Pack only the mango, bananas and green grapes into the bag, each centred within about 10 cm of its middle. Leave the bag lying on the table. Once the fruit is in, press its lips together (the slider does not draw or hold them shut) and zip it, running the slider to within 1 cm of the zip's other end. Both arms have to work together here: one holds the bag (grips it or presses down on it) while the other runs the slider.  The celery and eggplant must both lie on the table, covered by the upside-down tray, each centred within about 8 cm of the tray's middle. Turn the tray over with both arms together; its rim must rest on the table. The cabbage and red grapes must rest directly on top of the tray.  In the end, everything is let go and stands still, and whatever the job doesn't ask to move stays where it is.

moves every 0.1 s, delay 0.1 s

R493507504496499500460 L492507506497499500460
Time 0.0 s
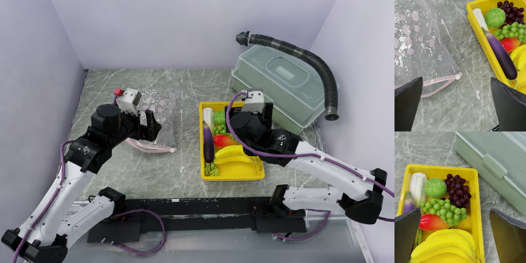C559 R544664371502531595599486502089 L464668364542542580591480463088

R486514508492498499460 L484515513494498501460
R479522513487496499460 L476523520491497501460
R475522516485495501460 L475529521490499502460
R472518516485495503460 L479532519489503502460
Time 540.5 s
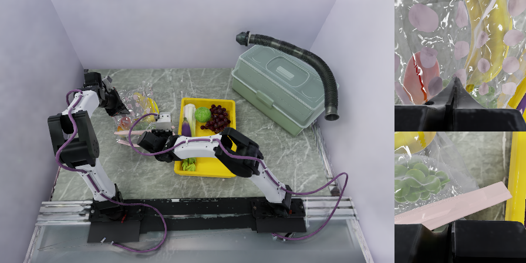C559 R470725381490551585599500512000 L428714405528582550582453532000

R508509501498502498500 L488503522508498506500
R508509501498502498500 L488503522508498506500
R508508501498502497500 L488503522508498506500
R508508501498502497500 L488503522508498506500
R507508501498502497500 L488503522508498506500
R507503500498499496500 L488503522508498506500
R506497499499496496500 L488503522508498506500
R505491499499493495500 L488503522508498506500
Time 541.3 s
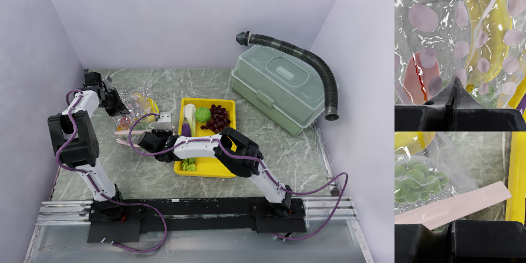C559 R470725381490551585599501511000 L428714405528582550582453532000

R504486498500491494500 L488503522508498506500
R505486500499487493500 L488503522508498506500
R505486503499484492500 L488503522508498506500
R505487504499484493500 L488503522508498506500
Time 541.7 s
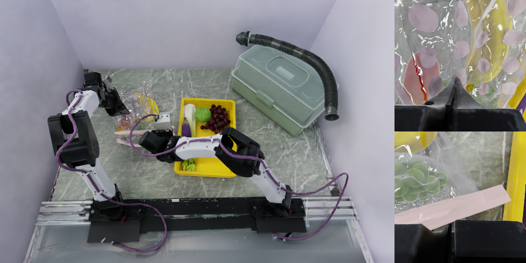C559 R470725382486551585598496519000 L428714405528582550582453532000

R504488505500486494500 L488503522508498506500
R503491504500490496500 L488503522508498506500
R502493503500493498500 L488503522508498506500
R501496503499496499500 L488503522508498506500
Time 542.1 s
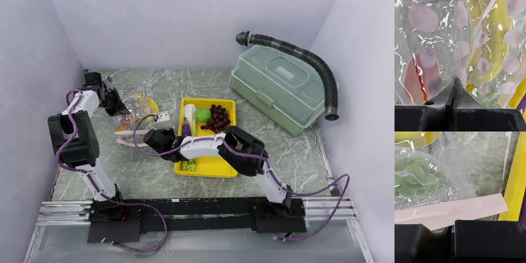C559 R471725383480551584596491528000 L428714405528582550582453532000

R501498501499497500500 L488503522508498506500
R501501501498497500500 L488503522508498506500
R501504500498497500500 L488503521508498506500
R502504500498497499500 L488503521508498506500
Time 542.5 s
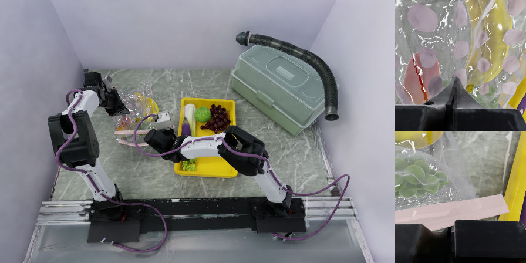C559 R471725383479550584596492528000 L428714405528582550582453532000

R502503500498497499500 L488503521508498506500
R502503499497497498500 L489503521508498506500
R502503499497498498500 L488503521508498506500
R503503499497498498500 L488503521508498506500
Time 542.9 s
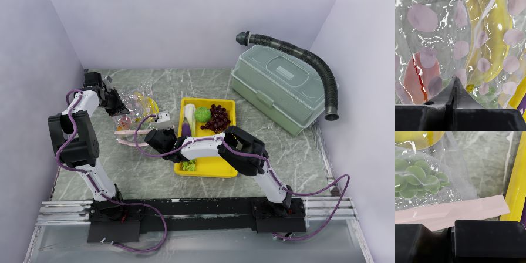C559 R471725383479549584595492529000 L428714405528582550582453532000

R503503499497498498500 L489503521508498506500
R503503499497498498500 L488503521508498506500
R502503499497498498500 L488503521508498506500
R503494491496500499500 L488502521508498506500
R503486484495502500500 L489502521508498506500
R504482478492505501500 L488502521508498506500
R504477473490507501500 L488502521508498506500
R505479470486511501500 L489502521508498506500
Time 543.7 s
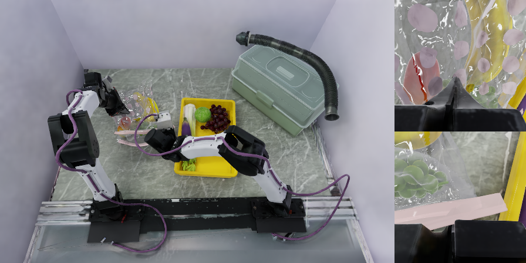C559 R472725382482552583597494525000 L428714405528582550582453532000

R505481466483514501500 L488502521508498506500
R508483467481515502500 L488502521508498506500
R510488471481515503500 L489502521508498506500
R520494480485512503500 L489502521508498506500
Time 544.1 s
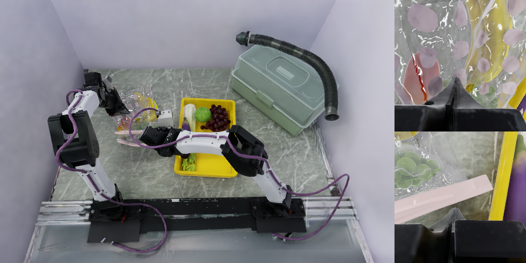C559 R474722377492564577599496514000 L428714405528582550582453532000

R527496488488509502500 L489503521508498506500
R528492496493505503500 L488502521508498506500
R530485502497503504500 L488502521508498506500
R530477505500502504500 L488502521508498506500
